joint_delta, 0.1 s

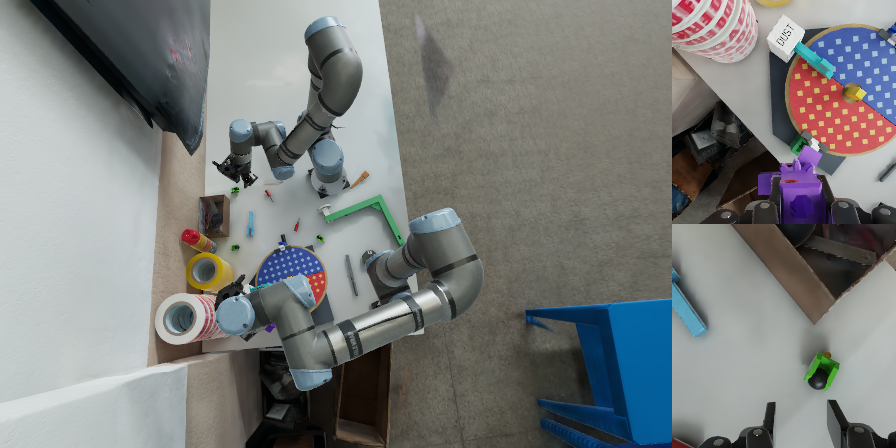R joints -93 -80 -151 -22 99 -34, 339 -416 56, 29 14 -95, 53 -85 4, 39. L joints -93 -79 -91 -101 90 57, 392 148 391, -1 -1 -100, -87 -49 1, 27. Camera 219 244 1429, -11 -24 -96, -91 42 0

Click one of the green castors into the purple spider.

R490485510508506516501 L500500500500500500473
